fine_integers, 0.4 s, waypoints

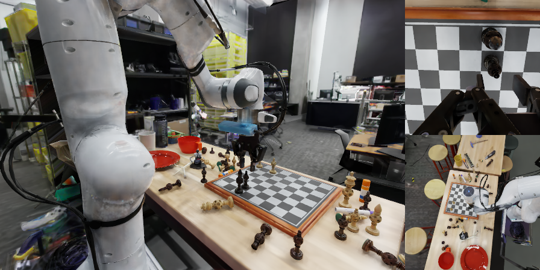R 470 10 102, -3 -3 -100, 0 100 -3, 41. Camera -97 -389 391, 64 73 -24, 75 -66 0
46987,981,10187,-61,-31085,532,4064

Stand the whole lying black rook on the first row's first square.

43613,-1775,15956,230,-31297,173,4078
